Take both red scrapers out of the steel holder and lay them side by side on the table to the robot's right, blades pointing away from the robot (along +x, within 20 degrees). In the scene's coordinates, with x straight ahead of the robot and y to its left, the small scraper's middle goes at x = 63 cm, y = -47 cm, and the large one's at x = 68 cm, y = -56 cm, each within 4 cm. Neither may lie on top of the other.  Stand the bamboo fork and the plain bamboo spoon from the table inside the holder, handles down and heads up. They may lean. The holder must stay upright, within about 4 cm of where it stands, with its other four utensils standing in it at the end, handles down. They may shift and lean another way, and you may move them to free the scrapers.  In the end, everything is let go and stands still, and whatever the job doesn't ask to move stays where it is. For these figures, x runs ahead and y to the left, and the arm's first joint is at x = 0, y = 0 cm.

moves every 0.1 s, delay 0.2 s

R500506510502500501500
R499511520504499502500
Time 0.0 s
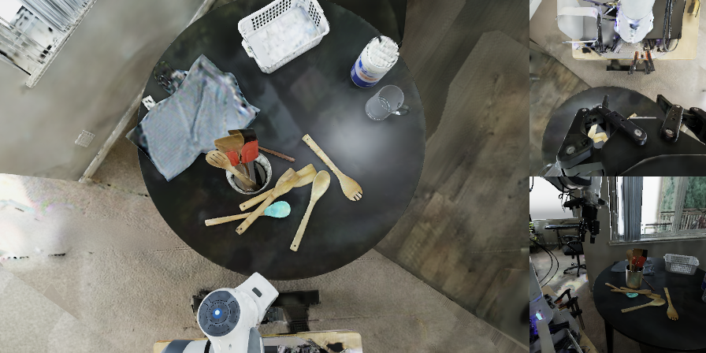C586 R494741179513594469401511494087e490651083

R499519531506499503492
R499524538507499503492
R500523534506499503494
R500523536507499504495
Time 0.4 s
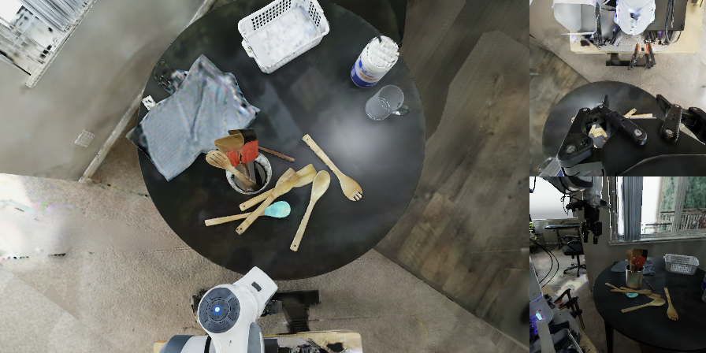C586 R493744185512596474401511493082e490650086

R500523538508498504495
R500524541508498505495
R500518529505498504500
R500519530505498504494
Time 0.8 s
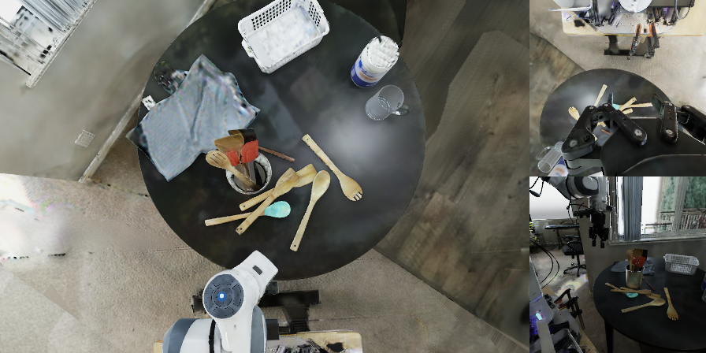C586 R493751197510598483401509493073e491649093

R499519535507498505494
R499521542508498505495
R499524544508498505495
R499525546508498505495
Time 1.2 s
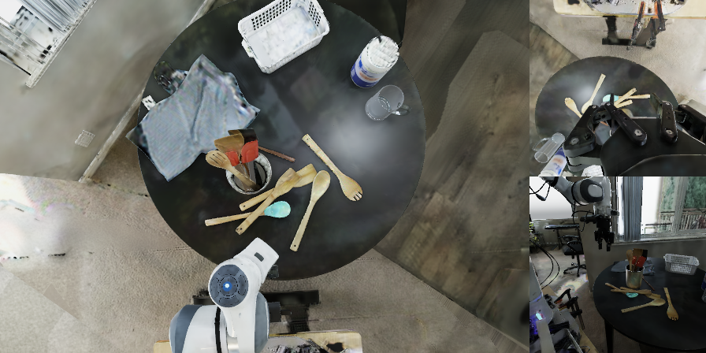C586 R493757206508599490401507492067e491648100

R499525547508498506495
R499516535505499505500
R500516536506498504494
R499516540507498504494
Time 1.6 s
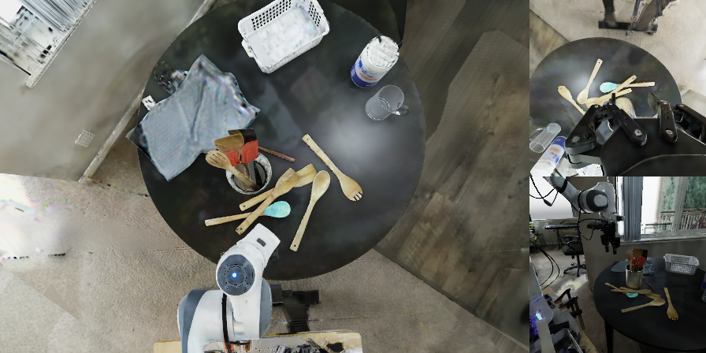C586 R492765218505600499401505491062e491648109

R499519545508498505495
R500515534505498504500
R501518536505498504494
R500519540507498504494
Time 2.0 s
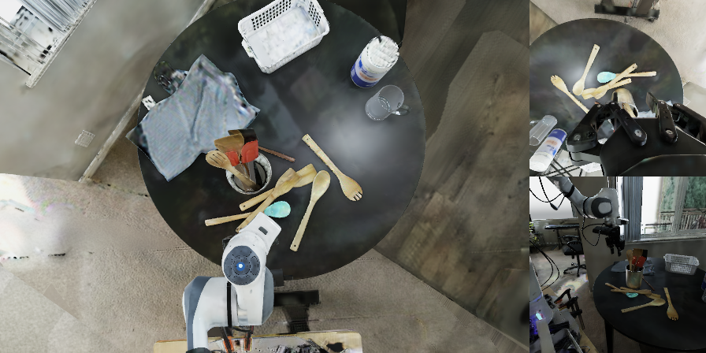C586 R492770228501600507401502490056e491649117

R500521546508498504495
R501517535506498503500
R501518537506498503495
R501519541507498503495
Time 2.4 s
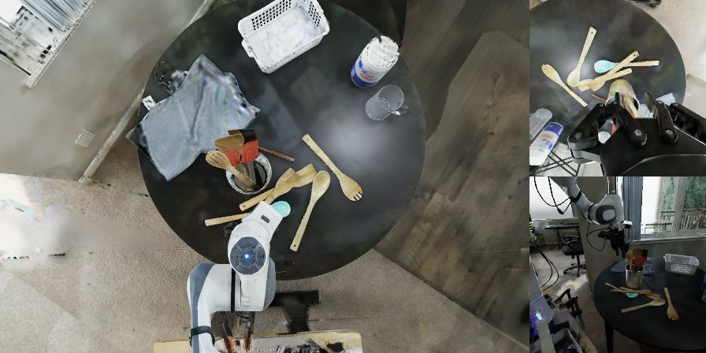C586 R491776238498599514401500489050e491651126

R501521546508498504500
R501517536506498503500
R501519538506498503494
R500519541507498503494
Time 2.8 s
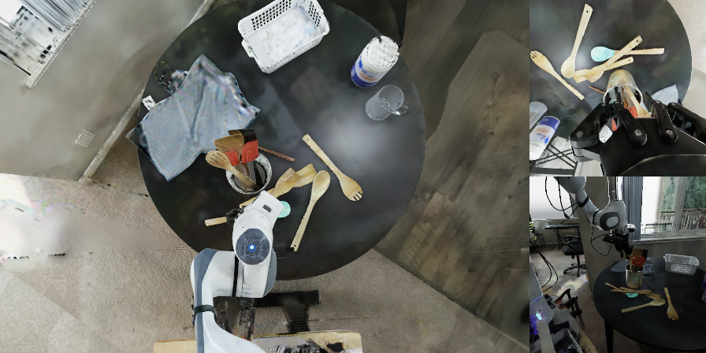C586 R491781247496598521401498487045e491654135

R498521547508498504495
R499517537506498503500
R499521538506498503494
R499522540507498503494
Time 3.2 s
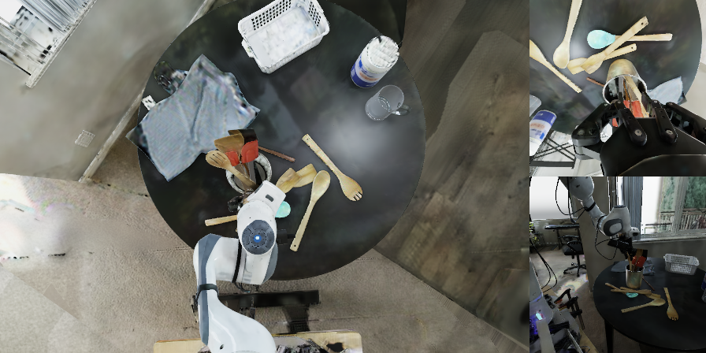C586 R491786257493596527401497486039e492658144

R498523542508498503495
R499519534506498503500
R498520529504498502500
R498518525503498502500
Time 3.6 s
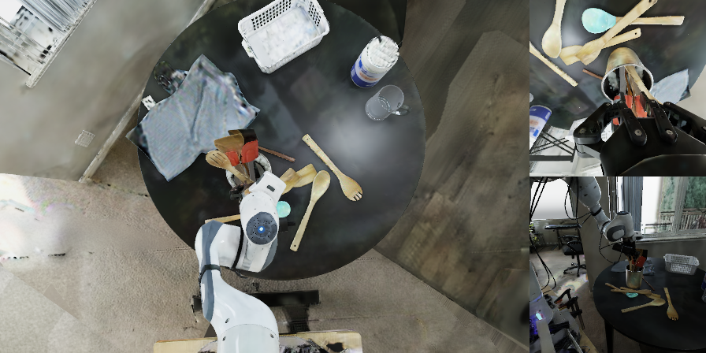C586 R491793266490594533401495485033e493663153

R498517523503499501500
R498515520503499501500
R498513518503499501500
R498511515
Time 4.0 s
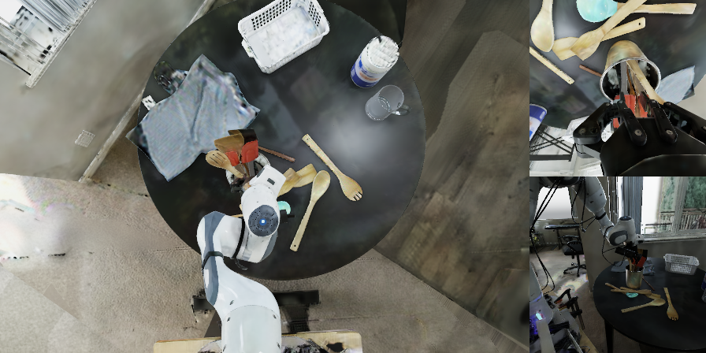C586 R491798271489593535401495484033e495668159

R499509513
R499508512
R499508511
R499508511
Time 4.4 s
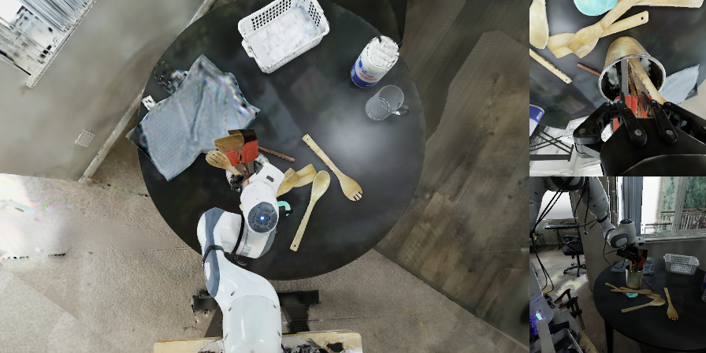C586 R490802274489593536402495484033e495671162

R500506509
R500503508
R500501507
R500500507
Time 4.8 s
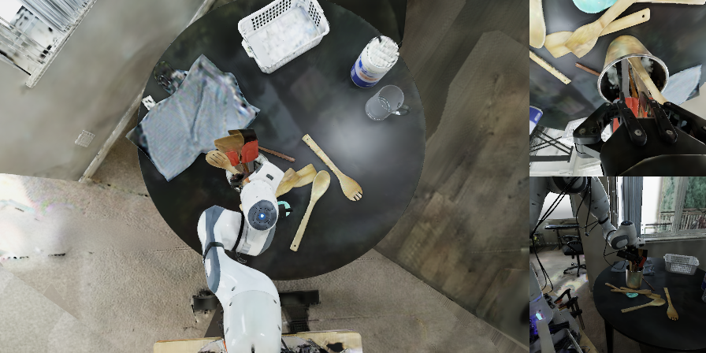C586 R490804275489593536402495484033e495673164

R500499506
R500499506
R500500505
R500501503
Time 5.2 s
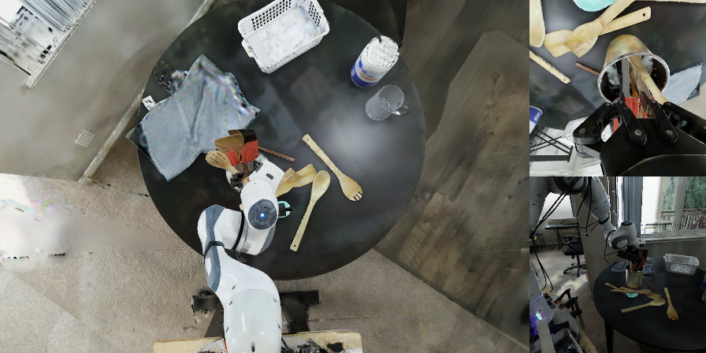C586 R490804276489592537402495483033e495673164

hold
hold
hold
hold
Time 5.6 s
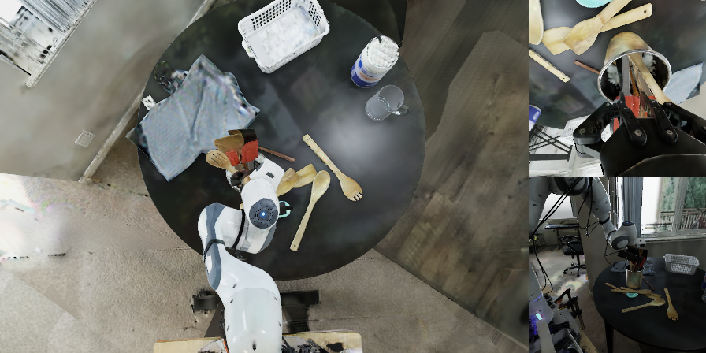C586 R490804277488592537402494483033e496674165

hold
R501508501
R501517502500501499500
R501523504
R501526506
R500520506
R498516507
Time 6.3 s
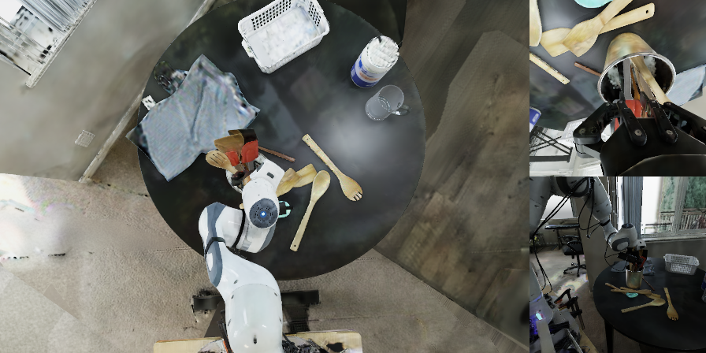C586 R490808277489592537402495483033e496676167

R497512508
R497510507
R497508506
R497508505
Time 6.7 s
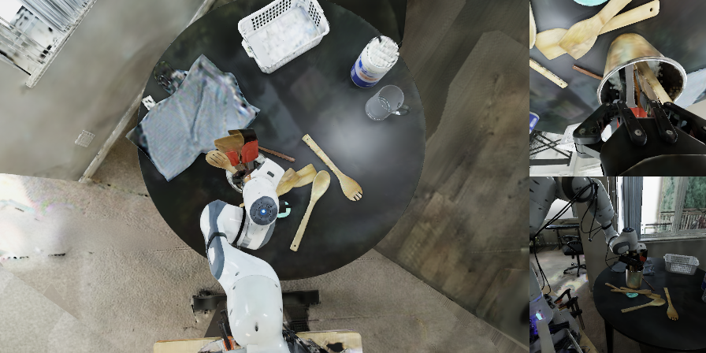C586 R490813278489592537401494484033e496680170

R497509505
R497509505
R497509505
R498506504
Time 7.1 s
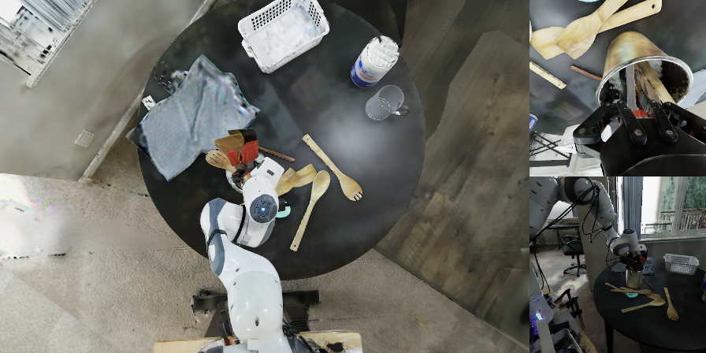C586 R490816279489592537401494484033e496682171

R498504503
R498502502
R498500502
R498500501
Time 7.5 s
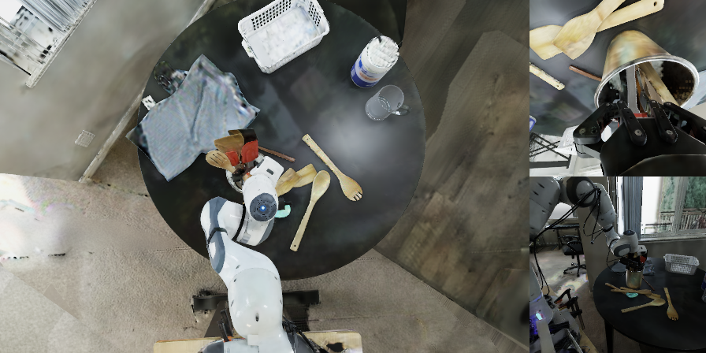C586 R490818280489592537401494484033e496684172

hold
hold
hold
R502501500
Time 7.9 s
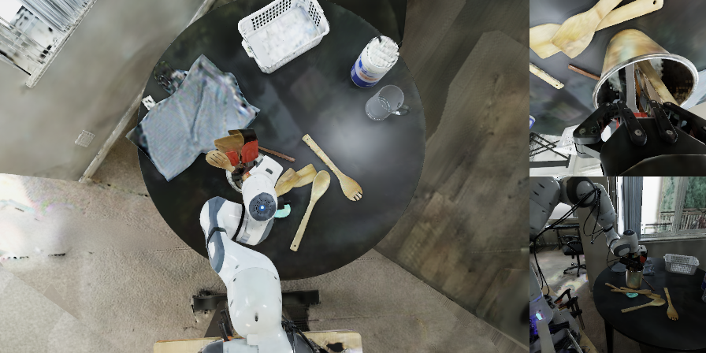C586 R489817281488592537401494484033e496684172

R503501500
R502500500
hold
hold
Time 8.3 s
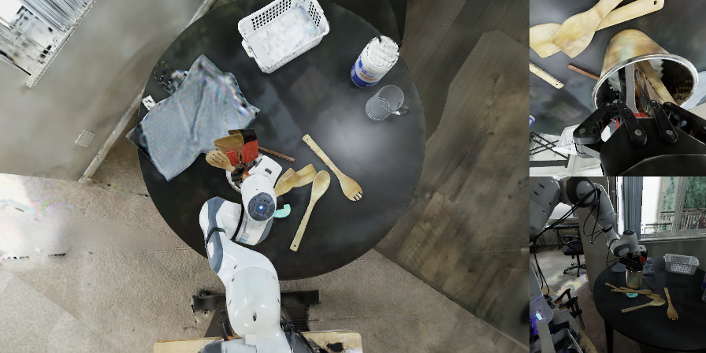C586 R489818281489592537402495483033e496684173

hold
hold
R500500500500501500466
R500500500500501500466
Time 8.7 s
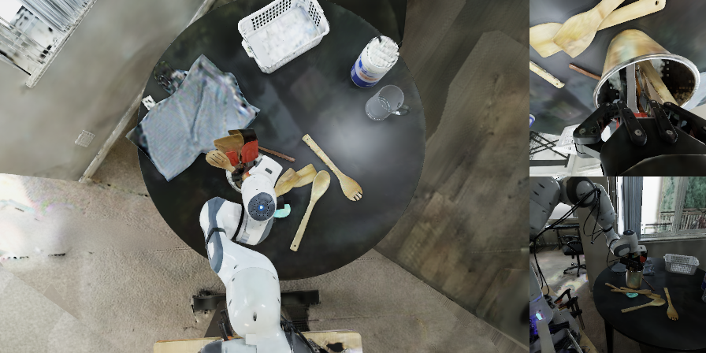C586 R490818281489592537402495483033e496684173

R500500500500501500469
R500500500500501500476
R500500500500500500476
R500500500500500500477
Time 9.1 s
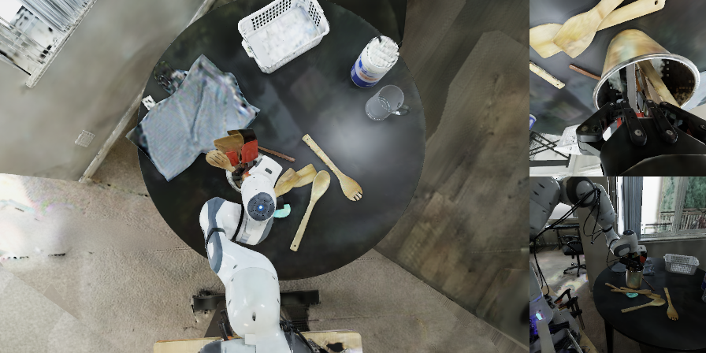C586 R490818281490592537401495484023e495684173

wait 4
R499489505
R499478511
R498463518
R497451522
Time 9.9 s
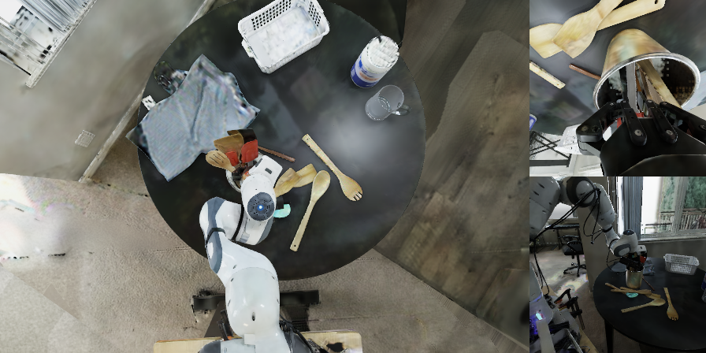C586 R490817281490592538401496484023e495684172

R498441520
R499437517
R502431509
R504427502
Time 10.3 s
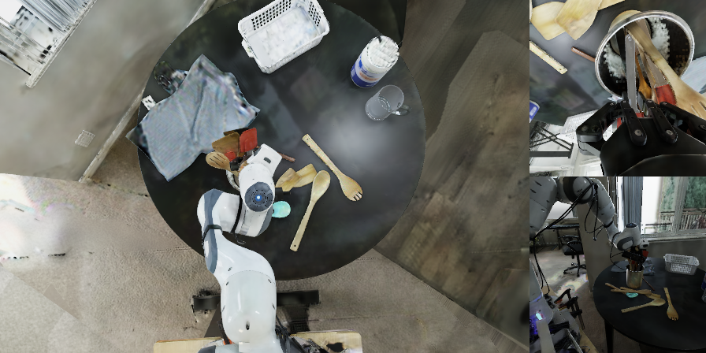C586 R489805289490591540401496484023e493681170

R505429496
R505433492497500501490
R504447489497500501490
R503459488497499501490
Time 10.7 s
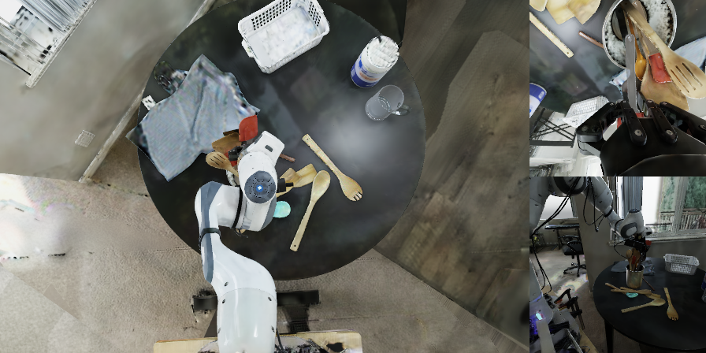C586 R490785294490591540401496484023e492674165

R501476488497499500490
R500488489497499500490
R500495490
R500498490
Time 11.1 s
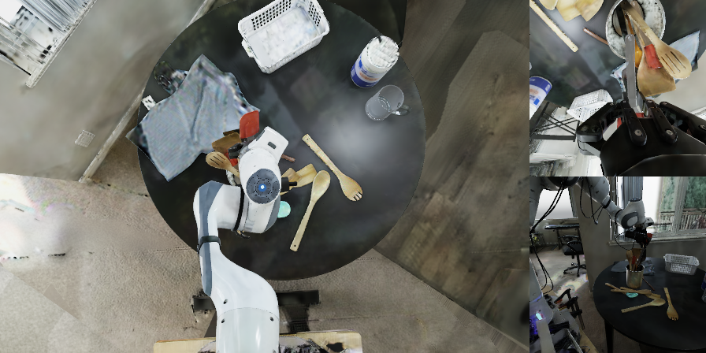C586 R491774294490591540401496484023e492669160

R500498490
R500498491
R499497492
R499496493
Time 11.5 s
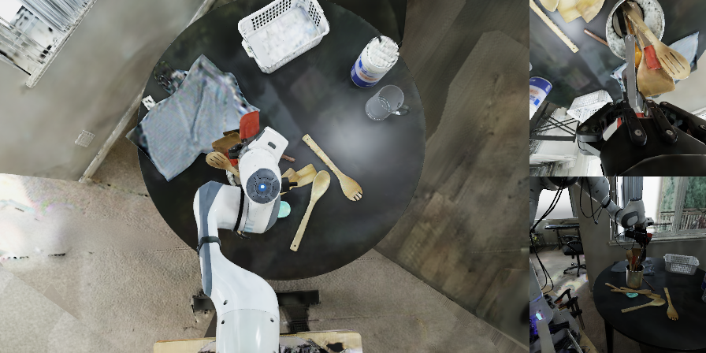C586 R491773293490592539401496484023e492669159

R500496495
R500498496
R500500496
R500501497
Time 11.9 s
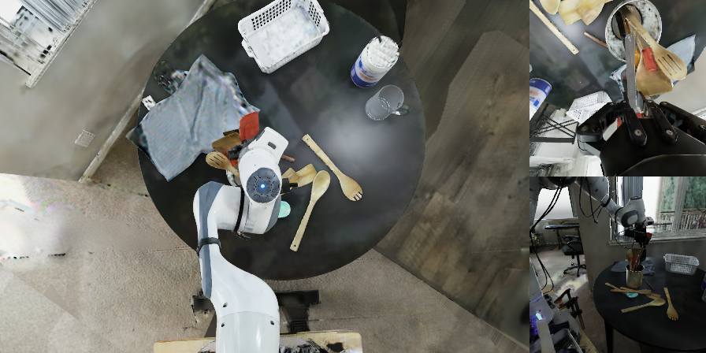C586 R491772292489592538401495484023e492668159

R500502499
hold
hold
hold
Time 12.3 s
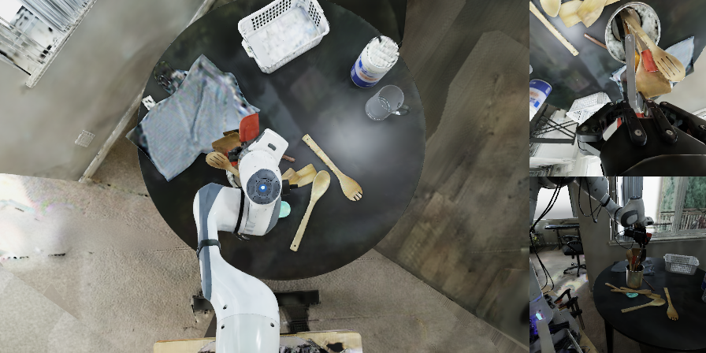C586 R491773291489592537401495484023e492668158

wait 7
R512500501
R523500499500501499490
R537500498500501498490
R546500496499501497490
R544501496
R544502494499500497490
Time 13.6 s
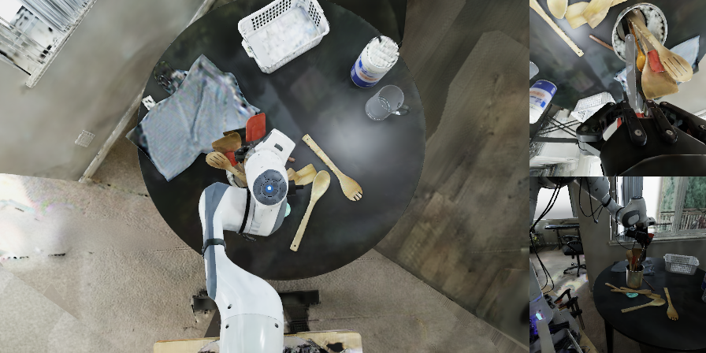C586 R497772291491592538401497486023e494667158

R544503493498500498490
R545505493498500497490
R533505494
R534508493498500498490
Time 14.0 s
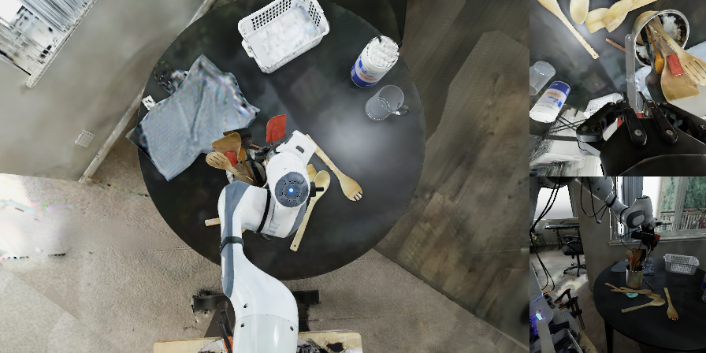C586 R512772290495592538401500488023e497667158

R535511493497500498490
R541514492497500498490
R533513494497499498490
R534516494498500498490
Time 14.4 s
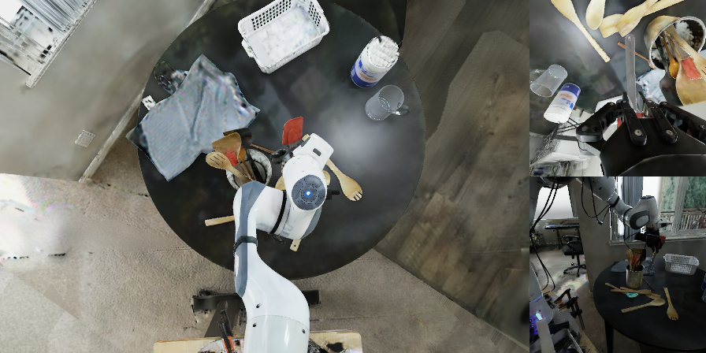C586 R523773288499593538401502490023e500668158

R536517494498500497490
R541520494498500497490
R532517497
R534519497499500497490
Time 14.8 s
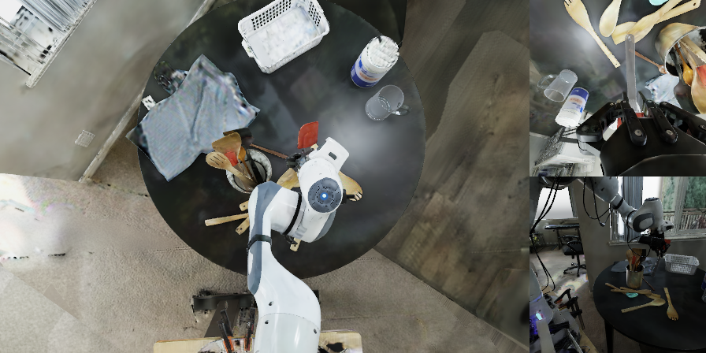C586 R534776285502593536400505492023e502668158

R536521498499500497490
R540524497499501496490
R533520499499500497490
R534522500500500496490
